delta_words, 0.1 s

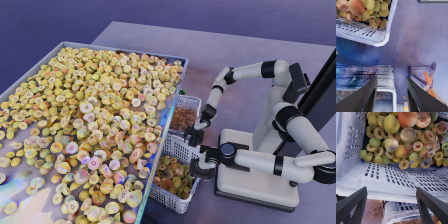R 139 1015 684, -20 97 -17, -95 -15 28, 66. L 145 872 408, 0 100 1, 97 0 -24, 38. Camera 1399, 0 74 68, 100 -1 0

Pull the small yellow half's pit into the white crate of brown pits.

done
